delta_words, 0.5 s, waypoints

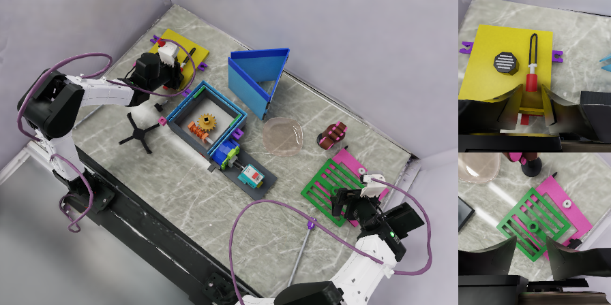R 361 797 59, -5 71 70, 100 2 5, 69. L -200 846 530, 42 51 75, 88 -2 -48, 44. Camera 883, 0 97 25, 100 0 0

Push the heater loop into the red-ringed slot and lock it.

R right 0 tipaway 0 open 1 L right 2 up 4 away 4 tipaway 1 open 1
